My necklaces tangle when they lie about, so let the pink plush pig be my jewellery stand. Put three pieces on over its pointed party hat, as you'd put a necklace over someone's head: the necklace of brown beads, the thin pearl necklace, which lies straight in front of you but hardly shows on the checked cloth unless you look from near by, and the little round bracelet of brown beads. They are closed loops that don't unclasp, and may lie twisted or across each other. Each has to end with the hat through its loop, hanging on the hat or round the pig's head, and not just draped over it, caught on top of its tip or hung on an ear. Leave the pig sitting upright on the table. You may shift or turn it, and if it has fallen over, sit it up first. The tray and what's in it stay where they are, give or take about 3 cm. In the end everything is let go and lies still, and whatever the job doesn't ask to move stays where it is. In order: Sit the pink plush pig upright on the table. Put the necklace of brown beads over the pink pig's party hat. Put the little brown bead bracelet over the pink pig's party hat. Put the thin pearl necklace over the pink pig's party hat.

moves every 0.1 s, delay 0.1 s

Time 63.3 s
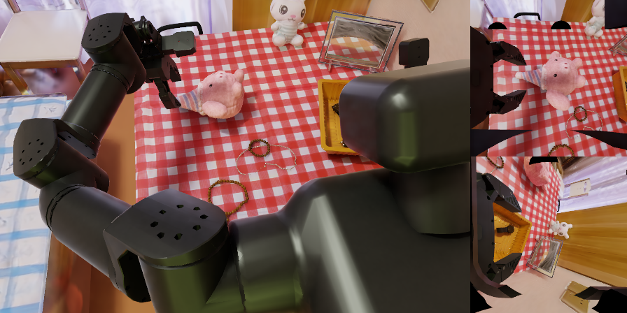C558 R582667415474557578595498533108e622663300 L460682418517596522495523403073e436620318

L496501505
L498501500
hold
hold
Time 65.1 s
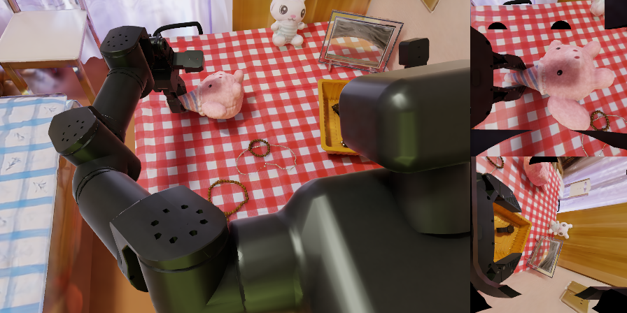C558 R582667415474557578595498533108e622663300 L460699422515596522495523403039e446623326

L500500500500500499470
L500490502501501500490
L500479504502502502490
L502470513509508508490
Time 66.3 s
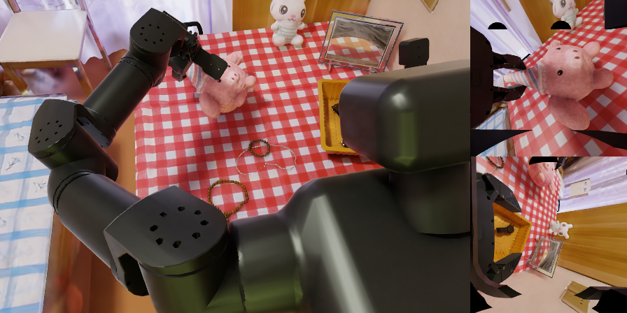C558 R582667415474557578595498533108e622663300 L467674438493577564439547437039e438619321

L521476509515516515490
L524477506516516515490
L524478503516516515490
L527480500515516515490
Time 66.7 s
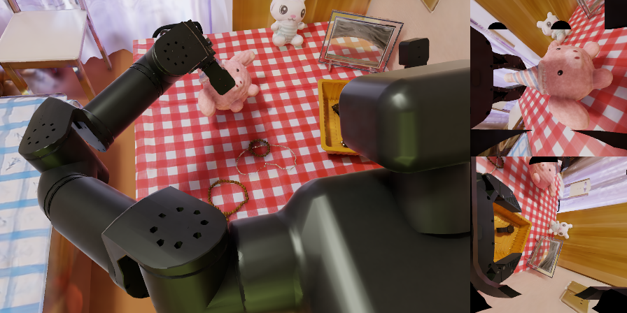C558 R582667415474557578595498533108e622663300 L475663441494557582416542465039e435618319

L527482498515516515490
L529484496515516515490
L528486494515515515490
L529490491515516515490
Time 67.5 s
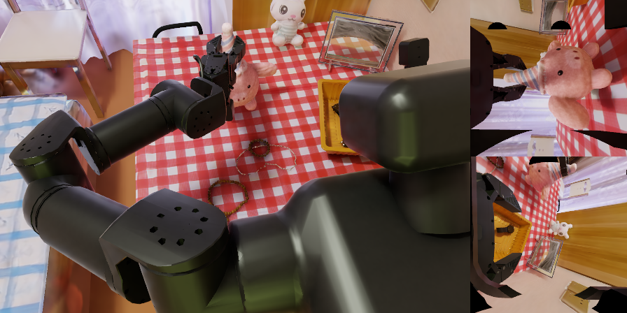C558 R582667415474557578595498533108e622663300 L497653437518517597402502518039e432620313

L504503497
L500498500
L500497500
L500497500
L499497500
L499498500
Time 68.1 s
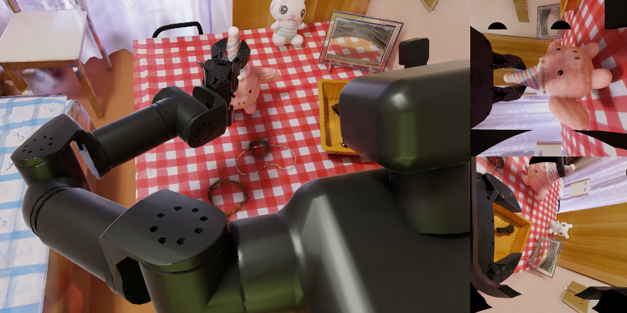C558 R582667415474557578595498533108e622663300 L498654436519518596402501520039e432621313

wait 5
L500504501
L500508501
L500511500
L501513499
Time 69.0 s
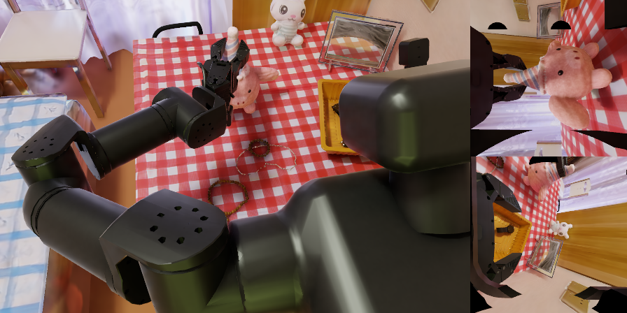C558 R582667415474557578595498533108e622663300 L498655437519517597402501519039e432621313

L501509500500501500535
L501505500500501500535
L500502500500500500529
L500503499500500500513
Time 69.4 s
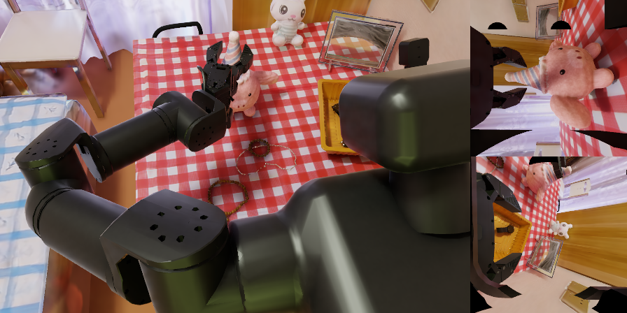C558 R582667415474557578595498533108e622663300 L498657437520517597402501520069e432622313

L500503499
L500503500
hold
hold
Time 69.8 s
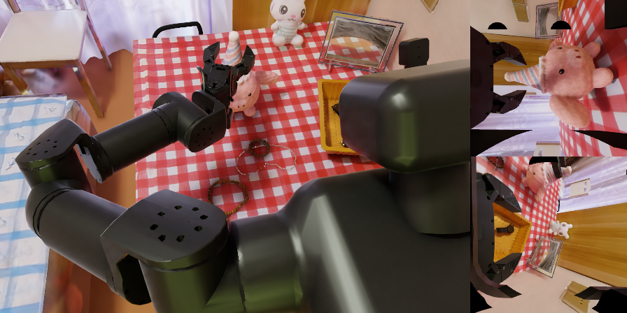C558 R582667415474557578595498533108e622663300 L498657437520517597402501520072e432622312

hold
L498498488
L494496476
L489494462
L488492453
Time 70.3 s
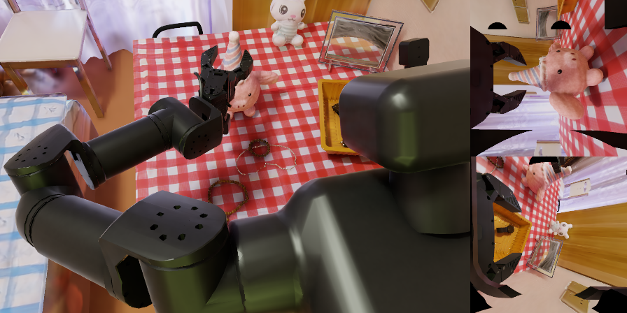C558 R582667415474557578595498533108e622663300 L495656428519517597402501520072e427621305

L489491450
L490491451
L492493462
L494495473
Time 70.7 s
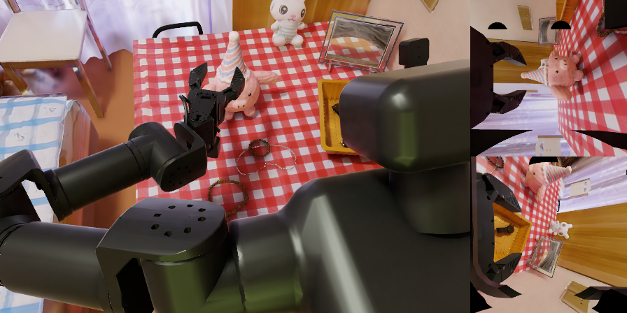C558 R582667415474557578595498533108e622663300 L490653409520517597402501520072e420617293

L498497486
L500499496
hold
hold
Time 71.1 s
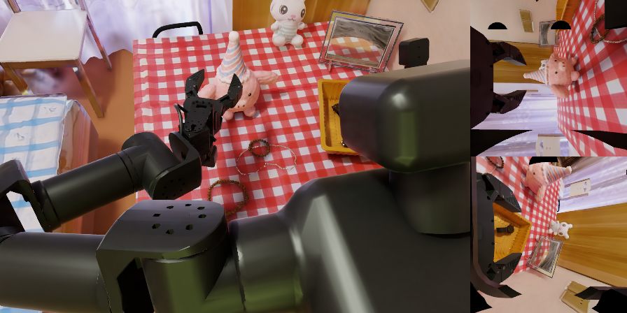C558 R582667415474557578595498533108e622663300 L490652406520517597402501520072e418615289

hold
Le500500500
L502500500499500498500e500500501
L504500500498500496500e500500502
L505500501497500495500e501499504
L507501501496500494500e501499505
L509500501496500492500e501499506
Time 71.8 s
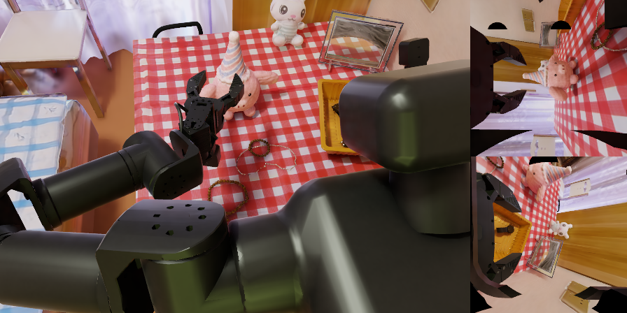C558 R582667415474557578595498533108e622663300 L491653406521520596402509519072e418615290

L510501501495499490500e502499507
L511502502494499489500e502499508
L511501502493499489500e502498508
L511502502492499488500e502498509
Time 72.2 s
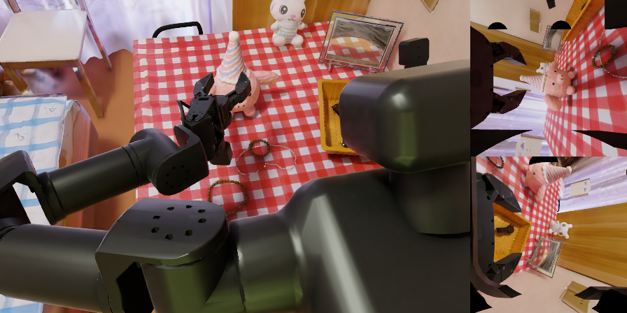C558 R582667415474557578595498533108e622663300 L496654406523526594405527516072e419615293

L512501503492498487500e502497510
L512502503491498486500e503497511
L512503503491497486500e503496511
L511503503490496486500e503495512
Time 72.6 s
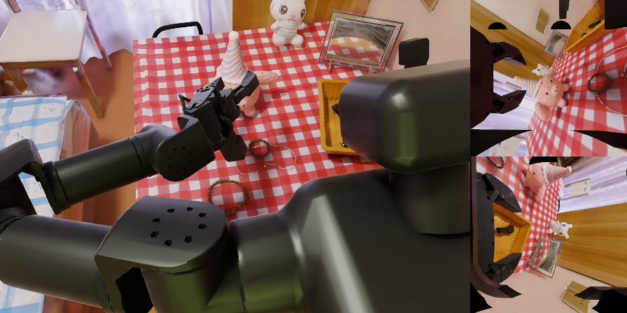C558 R582667415474557578595498533108e622663300 L501655407526533591412548507072e420613297

L511505501489496486500e503494512
L510504502489496486500e503493512
L510507501488495486500e504493512
L508507501487494487500e504493513
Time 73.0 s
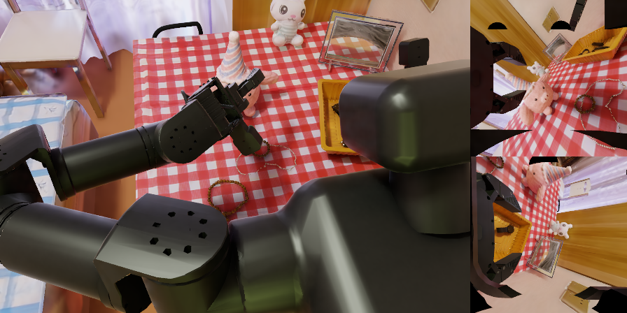C558 R582667415474557578595498533108e622663300 L506658407528544585425566491072e422611302

L508509500486494488500e504492513
L506509500487493488500e505490513
L505512498486492489500e505489513
L503514496485492491500e505489513
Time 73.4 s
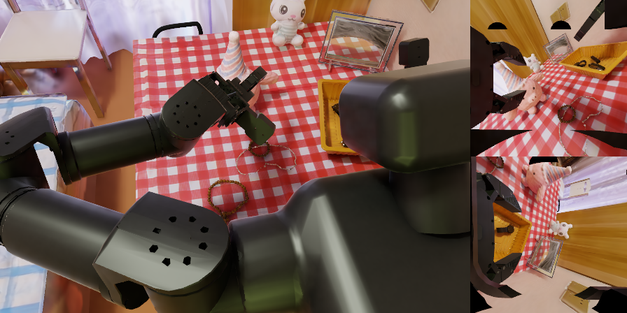C558 R582667415474557578595498533108e622663300 L509664406529557577441574468072e424607307

L502514495486491491500e505489512
L499515493485490492500e505488512
L498517490484491494500e505487511
L496516489485490495500e505486511
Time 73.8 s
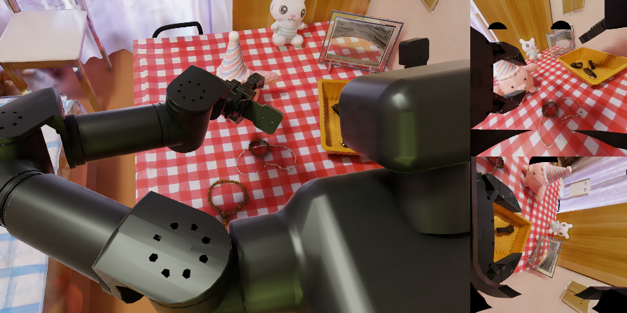C558 R582667415474557578595498533108e622663300 L510671401527571565456569443072e426603312

L494517487485489496500e506486511
L493517484485490498500e506486510
L492516482485490499500e506486509
L490515481485490499500e506486509
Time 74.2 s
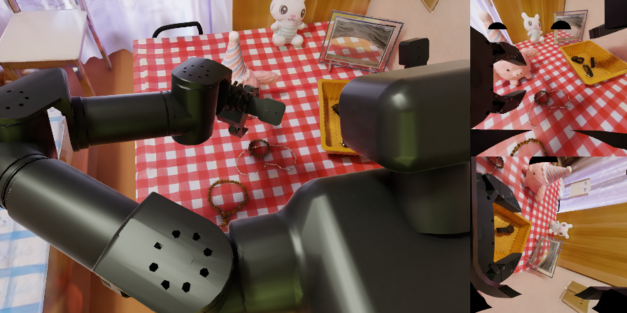C558 R582667415474557578595498533108e622663300 L508680393521584550470555422072e428597317

L489514479486490500500e506485508
L487512478487489502500e506485507
L487511476487490502500e506486507
L488509475487491502500e505487506
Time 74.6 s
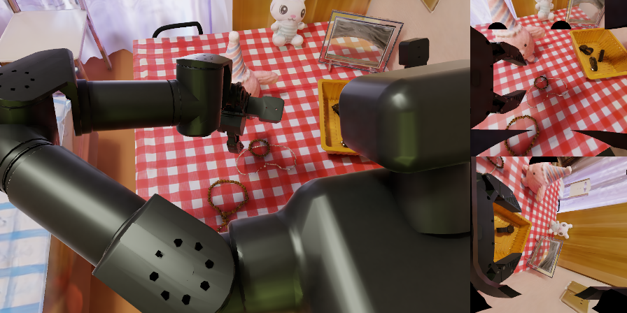C558 R582667415474557578595498533108e622663300 L503686383515593533483536408072e431592320

L486508476488491503500e505487505
L487506477489492503500e505487505
L487504477489492504500e505488504
L487502478490493504500e505489504
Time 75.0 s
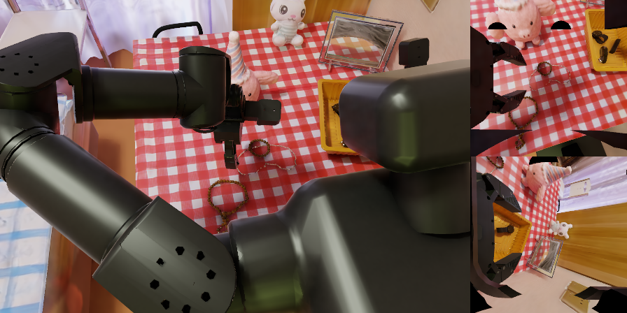C558 R582667415474557578595498533108e622663300 L498689371507598517494517402072e433587321

L489501480491494503500e504490502
L489501482492494503500e503491502
L490500484494495503500e503492502
L492499487495496503500e502493501
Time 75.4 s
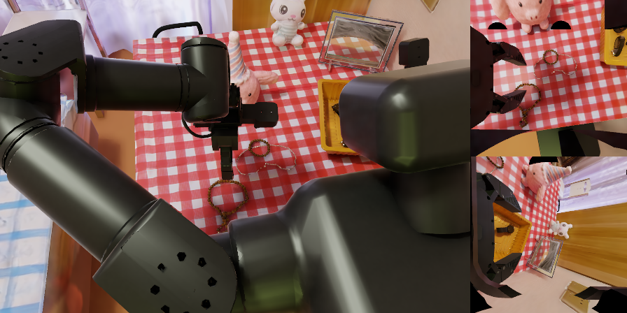C558 R582667415474557578595498533108e622663300 L494689363502600505502505400072e434583323

L494499489496497502500e502494501
L496499492497497501500e501496501
L496499496e501498500
Le501499501
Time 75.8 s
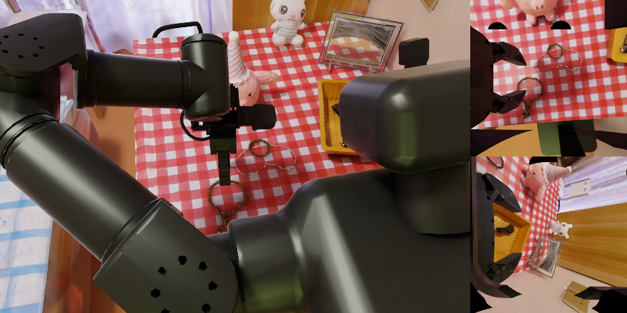C558 R582667415474557578595498533108e622663300 L493689359500600500506500400072e435582323

hold
hold
hold
hold
L500513500499500501471
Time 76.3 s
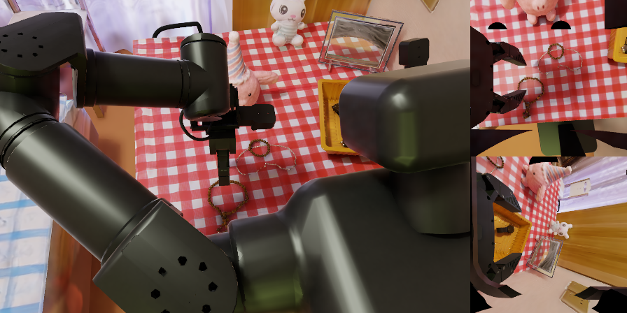C558 R582667415474557578595498533108e622663300 L492689359500600500506500400072e435582324

L500526499499500502471
L500529497499500503460
L500525497499500502473
L500518499499500501484
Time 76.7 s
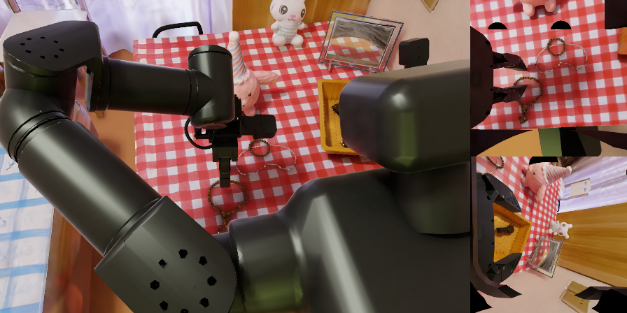C558 R582667415474557578595498533108e622663300 L493699359498600500505500400031e437586326

L499513500499500501494
L499506501500500500474
L499502500500500500475
L499503497499499500484
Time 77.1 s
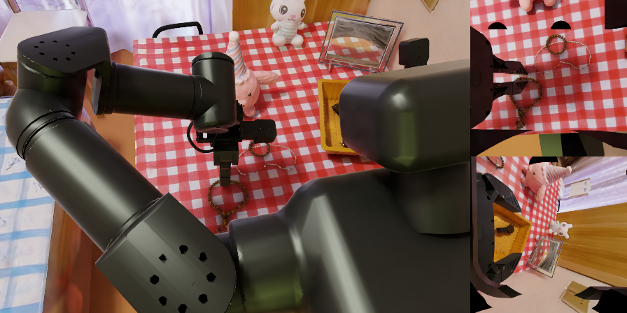C558 R582667415474557578595498533108e622663300 L493701360497600500505501400005e439588328

L499503496
L499503496
L499503496
L499489496501500500496
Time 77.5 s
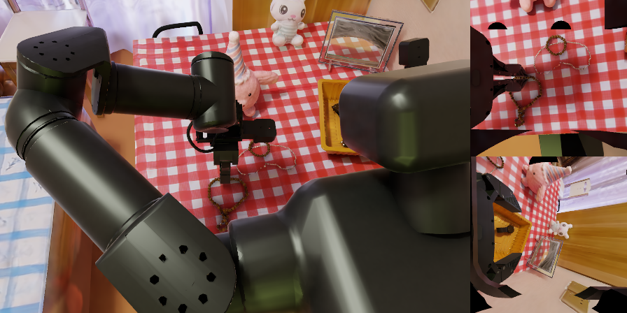C558 R582667415474557578595498533108e622663300 L493701360497600500505501400005e438587326

L498475497502499499496
L498455504505499498496
L498444506507499498496
L498439506508499498496
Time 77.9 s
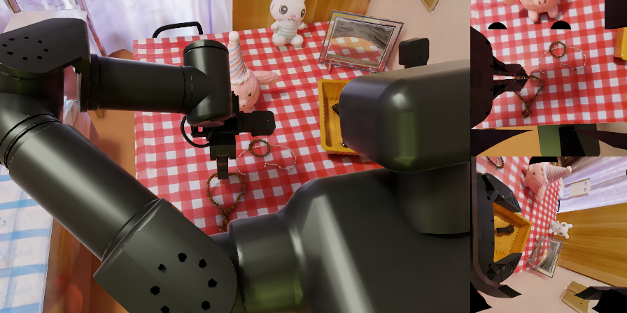C558 R582667415474557578595498533108e622663300 L491686359499600505507505400005e434580321

L498439505508499498496
L498440506509499499496
L498440506509499499496
L498440505508499498496
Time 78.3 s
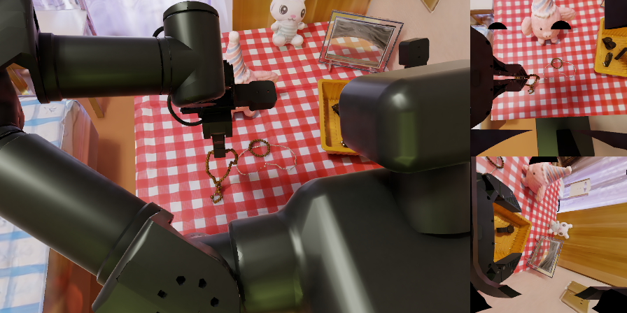C558 R582667415474557578595498533108e622663300 L490662360501599515509515402005e429570311

L497440506508499498496
L498454505506499499496
L499467504505499499496
L499484502e500490489
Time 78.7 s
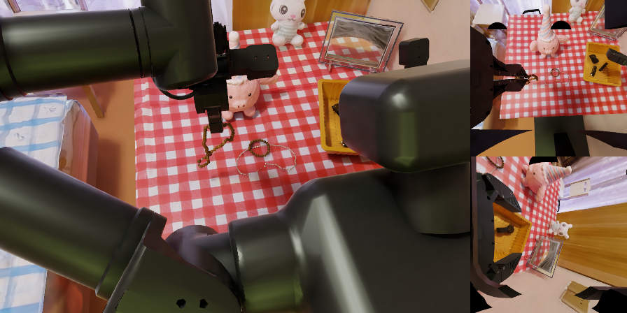C558 R582667415474557578595498533108e622663300 L490643361503597523511522403005e427563302

L499494502e501493494
hold
hold
hold
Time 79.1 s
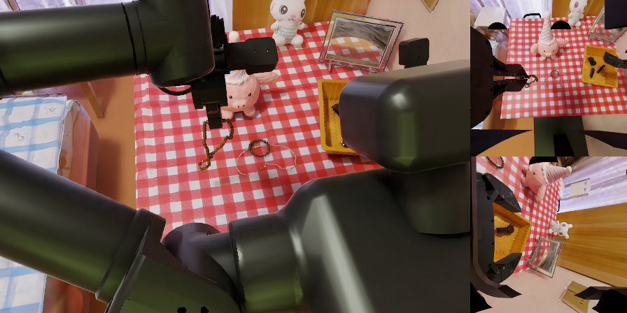C558 R582667415474557578595498533108e622663300 L489642361503597524511523403005e426561300

hold
hold
hold
hold
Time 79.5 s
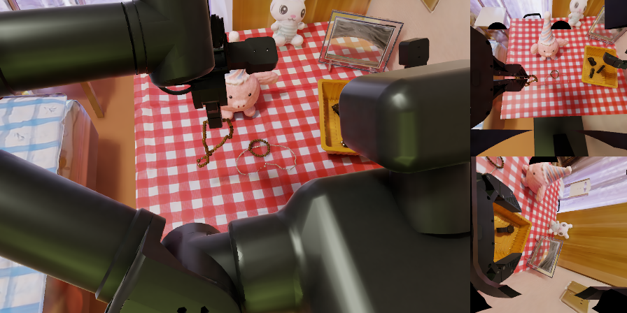C558 R582667415474557578595498533108e622663300 L489642361503597524512523403005e427561300

hold
hold
L498495515502500500496
L496491531504500499496
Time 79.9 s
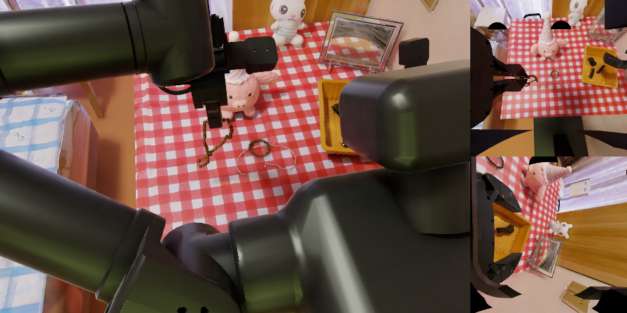C558 R582667415474557578595498533108e622663300 L489641364503597525511525404005e427561301

L492486546506498499496
L490484556507497499496
L490483560507498498496
L489484559507498498496
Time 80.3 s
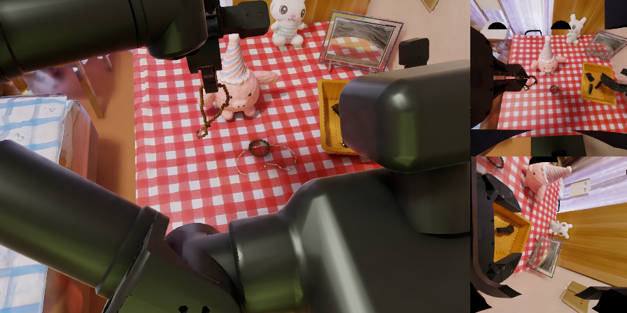C558 R582667415474557578595498533108e622663300 L486634386504593535513535407005e430560305

L489484560508497498496
L490484560507497498496
L490485561507497498496
L491486561508497498496
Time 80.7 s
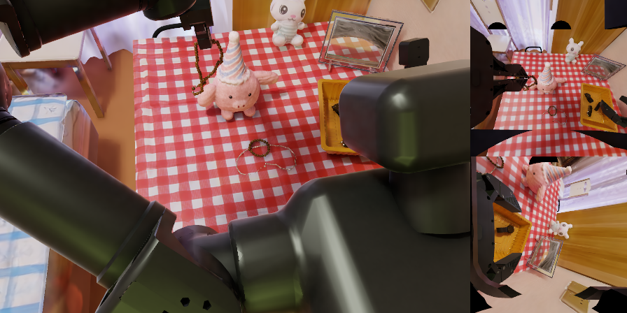C558 R582667415474557578595498533108e622663300 L482627411505589546517545412005e435561313

L496494562507497499496
L500501564506498499496
L508513561505499499496
L512522558505498498496
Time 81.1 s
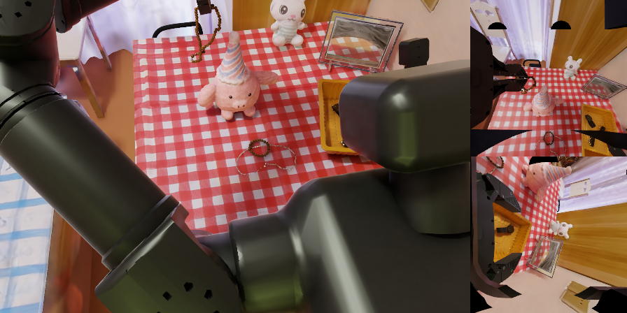C558 R582667415474557578595498533108e622663300 L482626438505583555519553418005e445565326

L522529541502498498496
L526531527501498499496
L528527514
L526525505
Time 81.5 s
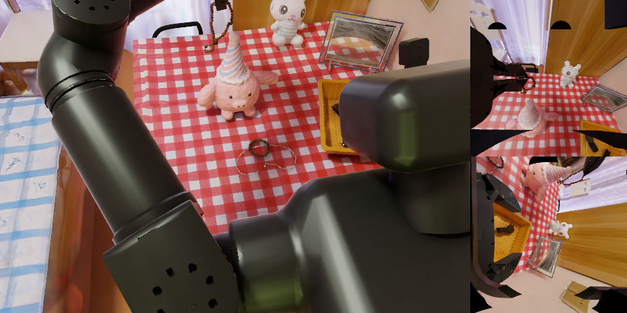C558 R582667415474557578595498533108e622663300 L493637451505581558521556420005e456572336

L514513501
L505505500
hold
hold
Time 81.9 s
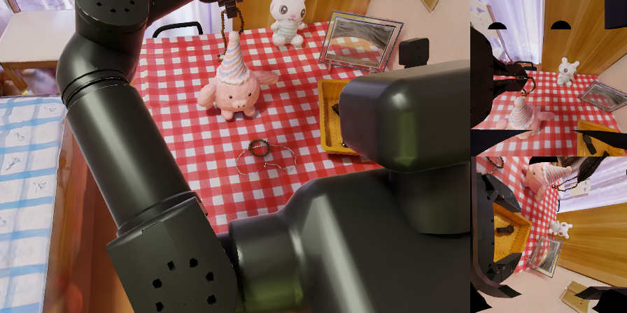C558 R582667415474557578595498533108e622663300 L496640451505582558521556420005e459574338

hold
hold
hold
hold
L500501486
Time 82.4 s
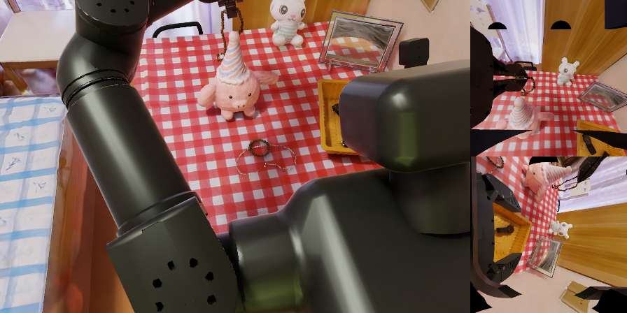C558 R582667415474557578595498533108e622663300 L496640451505582558521556419005e458574337

L501502473
L505500466
L509499465
L510499464
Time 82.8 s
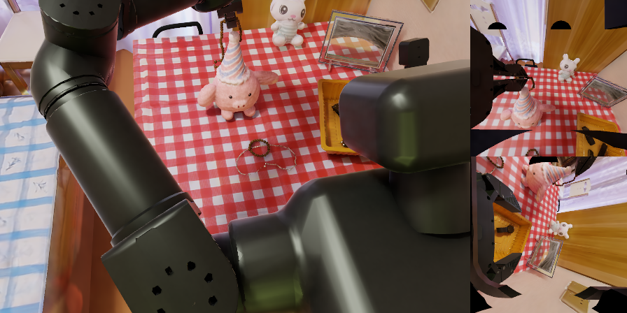C558 R582667415474557578595498533108e622663300 L496641439504582558522555420005e451572333

L510500464
L509509466
L509518468
L508530470
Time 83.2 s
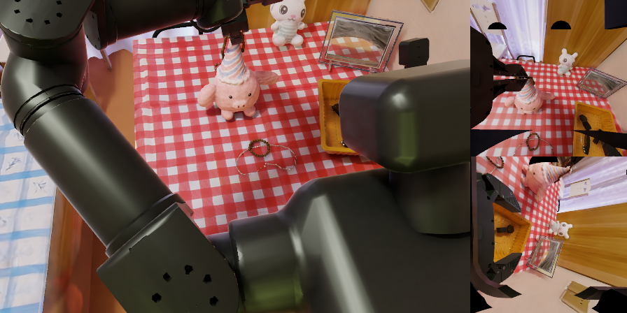C558 R582667415474557578595498533108e622663300 L499644426504581558522556420005e445572329

L507536473
L505537477
L505534481
L504530485
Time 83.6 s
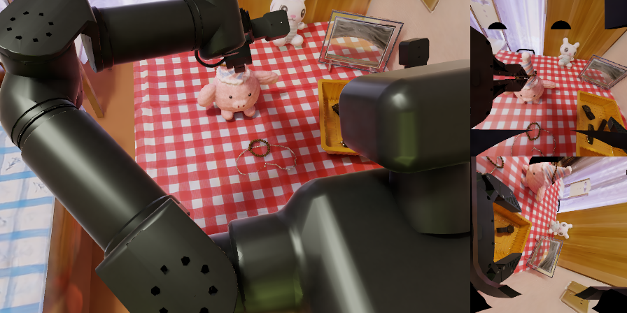C558 R582667415474557578595498533108e622663300 L501658417505581558521556420005e441578328

L504529487
L502517492
L500507495
hold
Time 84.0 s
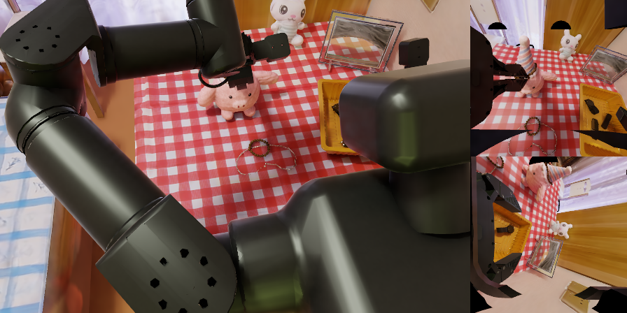C558 R582667415474557578595498533108e622663300 L502665414505581558521556420005e441583329

hold
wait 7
L500499499500500500518
L500499499500500500518
L500498499500500500514
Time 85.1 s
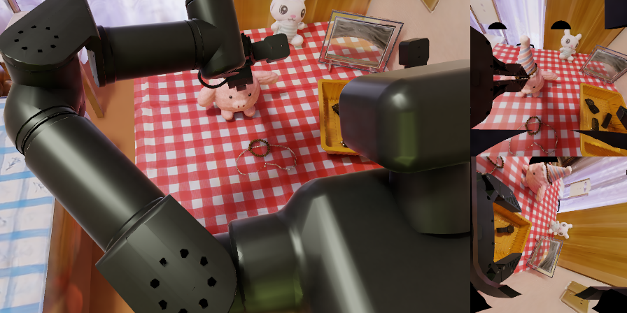C558 R582667415474557578595498533108e622663300 L502665414505582558521556420016e440582328

L500496498500500500506
L504499484
L509503470
L515517462490506502500
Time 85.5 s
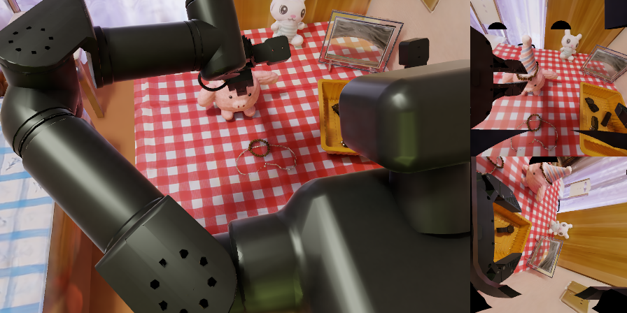C558 R582667415474557578595498533108e622663300 L503665408504582558521556420022e441582328

L518527460480510504500
L517531465478510506500
L515535467478510506500
L515537467478510506500
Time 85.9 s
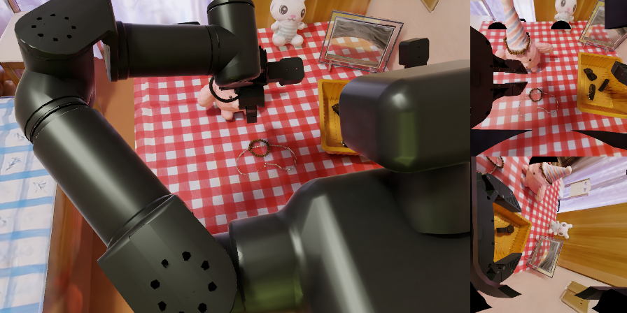C558 R582667415474557578595498533108e622663300 L511678391505596528505528404022e447581333

L514538466478510506500
L512531473483508505505
L507524480487506504500
L504512491493503502500
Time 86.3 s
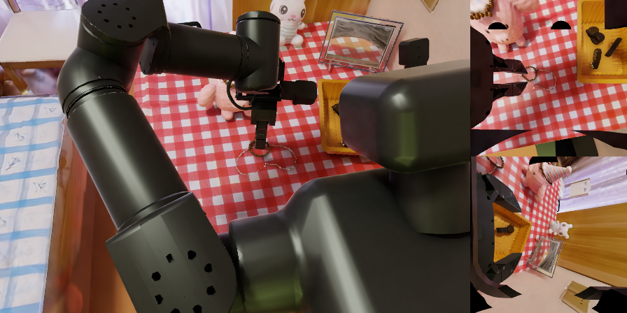C558 R582667415474557578595498533108e622663300 L516691378500600501491501400025e457582339

L501504499
hold
hold
hold
